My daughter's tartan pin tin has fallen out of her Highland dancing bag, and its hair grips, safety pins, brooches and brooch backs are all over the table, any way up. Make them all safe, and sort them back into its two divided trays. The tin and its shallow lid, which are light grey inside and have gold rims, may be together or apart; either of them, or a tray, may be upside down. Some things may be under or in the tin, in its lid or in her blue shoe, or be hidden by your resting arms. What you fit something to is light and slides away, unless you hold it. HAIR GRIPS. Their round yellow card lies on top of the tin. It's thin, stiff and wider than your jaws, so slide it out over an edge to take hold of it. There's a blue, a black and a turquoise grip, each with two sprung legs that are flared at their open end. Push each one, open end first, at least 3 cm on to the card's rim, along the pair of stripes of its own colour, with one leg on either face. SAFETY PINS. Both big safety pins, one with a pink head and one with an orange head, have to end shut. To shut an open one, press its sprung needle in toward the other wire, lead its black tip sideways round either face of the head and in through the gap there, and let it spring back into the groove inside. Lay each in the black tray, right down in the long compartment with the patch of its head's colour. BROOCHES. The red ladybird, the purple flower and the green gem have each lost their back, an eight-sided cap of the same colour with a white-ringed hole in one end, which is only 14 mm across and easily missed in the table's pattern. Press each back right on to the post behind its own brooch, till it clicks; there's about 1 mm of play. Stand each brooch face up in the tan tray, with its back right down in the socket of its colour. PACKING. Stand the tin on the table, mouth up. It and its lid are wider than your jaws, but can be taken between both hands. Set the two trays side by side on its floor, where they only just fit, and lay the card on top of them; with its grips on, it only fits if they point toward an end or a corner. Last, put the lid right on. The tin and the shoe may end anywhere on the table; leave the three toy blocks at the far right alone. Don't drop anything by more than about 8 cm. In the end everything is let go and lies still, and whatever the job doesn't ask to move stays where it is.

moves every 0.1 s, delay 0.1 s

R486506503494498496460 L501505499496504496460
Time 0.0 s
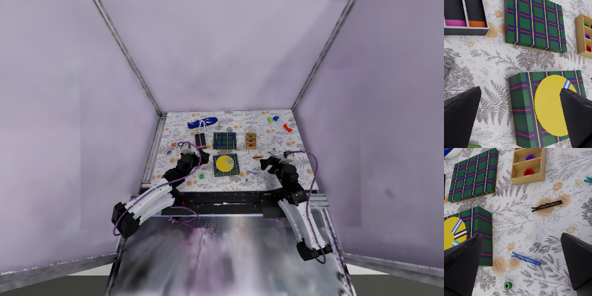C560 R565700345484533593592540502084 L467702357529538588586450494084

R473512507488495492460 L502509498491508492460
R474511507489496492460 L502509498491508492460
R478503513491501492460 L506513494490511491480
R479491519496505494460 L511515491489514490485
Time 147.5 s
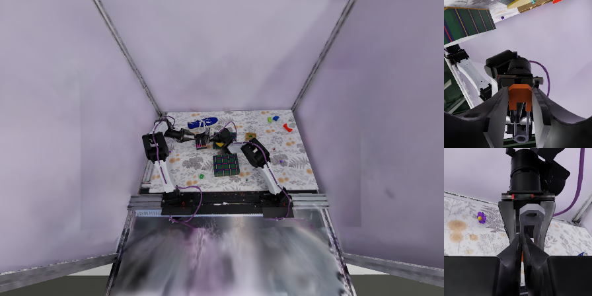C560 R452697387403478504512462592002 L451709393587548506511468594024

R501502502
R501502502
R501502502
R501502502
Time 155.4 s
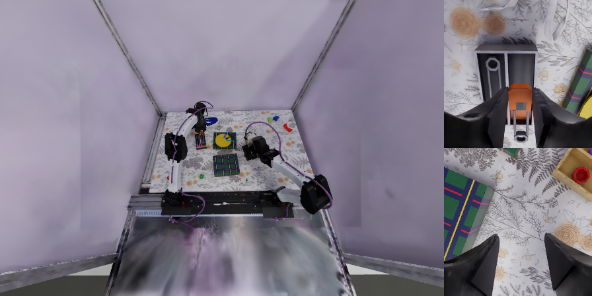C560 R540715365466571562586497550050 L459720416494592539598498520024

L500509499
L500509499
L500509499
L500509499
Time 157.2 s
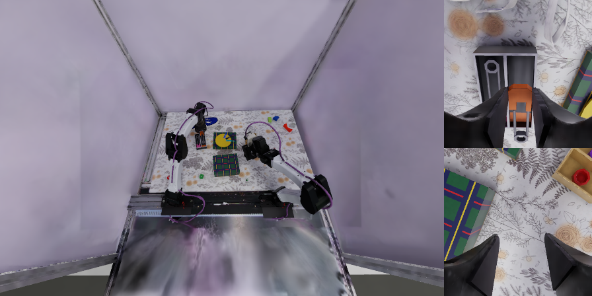C560 R539715365466571562586497551050 L459723416493593537598499520024

L500515503
L500517504
L499515503
L499515503
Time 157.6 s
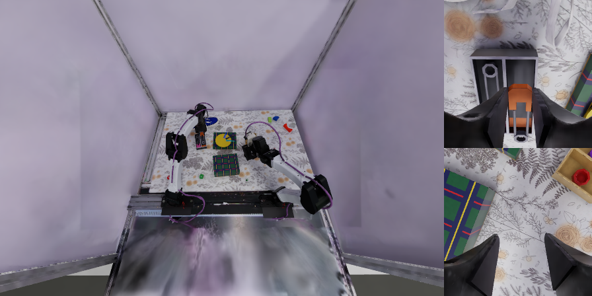C560 R539715365466571562586497551050 L459726416493593537598499520024

L499516502
L499518502
L499520501
L500517502
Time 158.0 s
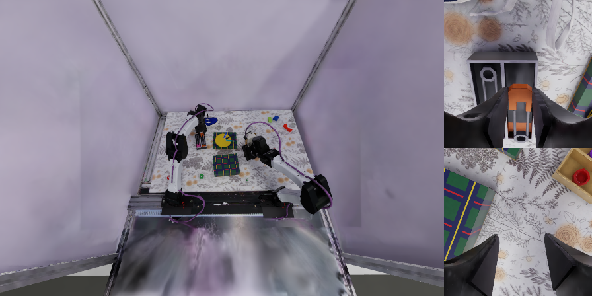C560 R539715365466571562586497551050 L459727416493592538598499519024

L499515501
L499513501
L499512500
L499511500
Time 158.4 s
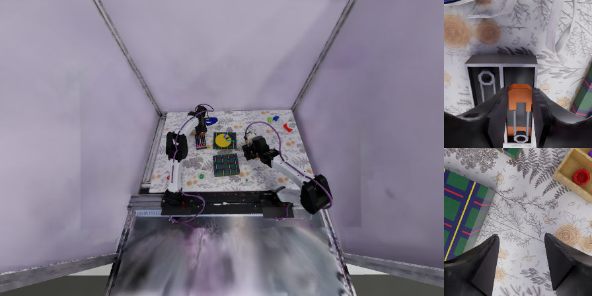C560 R539715365466571562586497551050 L460728417494592538598499519024

L499511500
L499510499
L499507500
L499503500
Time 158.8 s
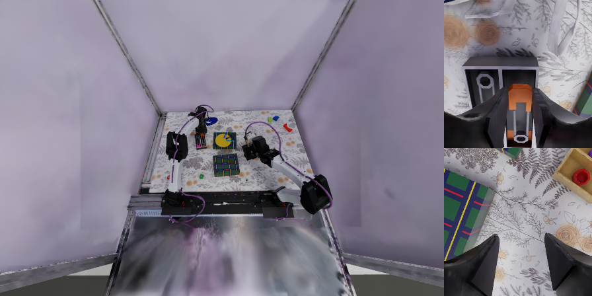C560 R539715365466571562586497551050 L459731416493593537598499519024

hold
hold
hold
hold
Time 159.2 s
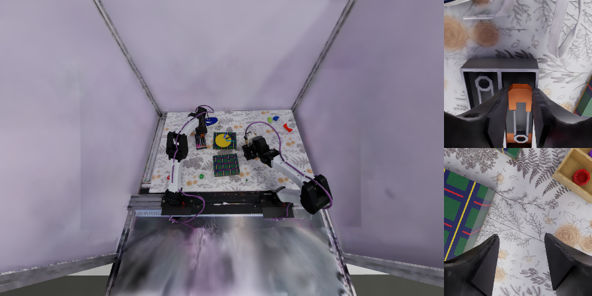C560 R539715365466571562586497551050 L459732417493592538598499520024

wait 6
L500499500500500500514
L500499500500500499506
L500499500500500499505
hold
hold
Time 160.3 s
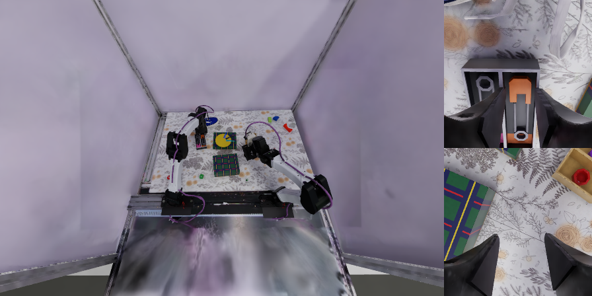C560 R539715365466571562586497551050 L459732417493592538598499520030

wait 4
L500488500
L501478500
L502469499
L502460501
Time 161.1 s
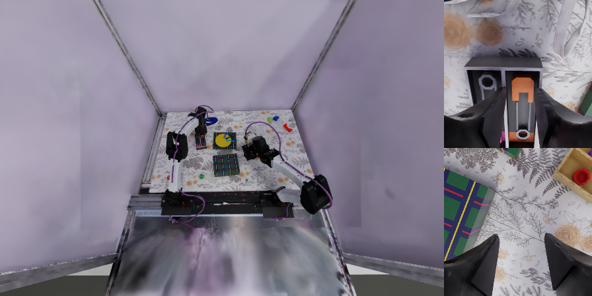C560 R539715365466571562586497551050 L459730417493593537598500520030

L503469485500502496520
L502482468498504494520
L502492452497505491515
L504488467501505491500
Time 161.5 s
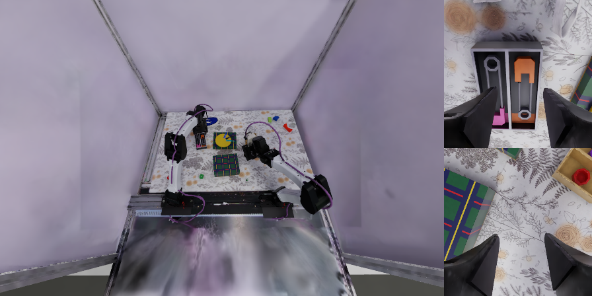C560 R539715365466571562586497551050 L458726410495594533598499519049

L508485476505505490500
L510486479506506489500
L508493467504506489500
L508492475504506491500
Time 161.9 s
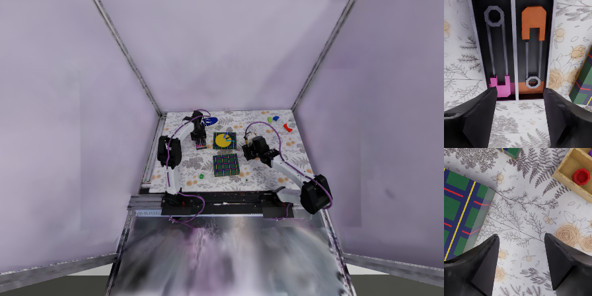C560 R539715365466571562586497551050 L458727395504595530598491517049

L509490477505506491500
L510490477506507490500
L510495465503507490500
L509493473503507491500
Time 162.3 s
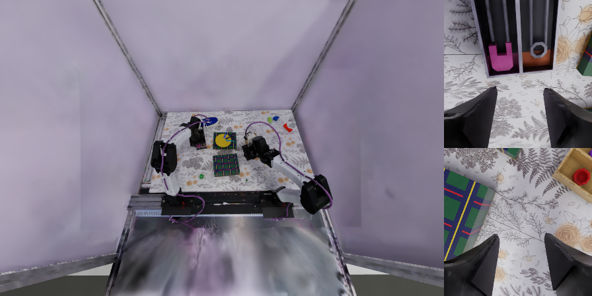C560 R539715365466571562586497551050 L458727386510595530598486514049

L511492475504507491500
L510494473504507490500
L510498462502507490500
L509495472503506491500
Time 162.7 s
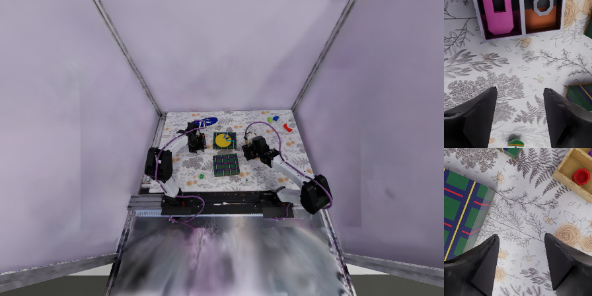C560 R539715365466571562586497551050 L458727375517594529597479511049

L510494474503507491500
L510495472503507490500
L509499462502508490500
L509498470502507491500
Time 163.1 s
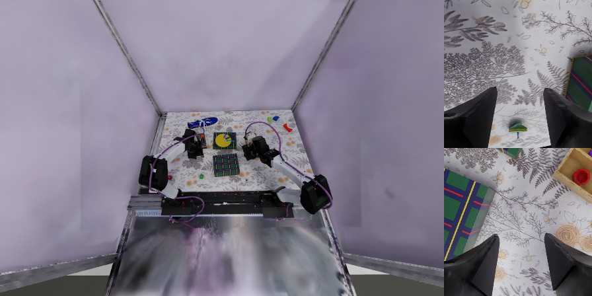C560 R539715365466571562586497551050 L459728364524593528596472509049

L510496471502507491500
L511497470502507490500
L509501462500508490500
L509499468501508491500
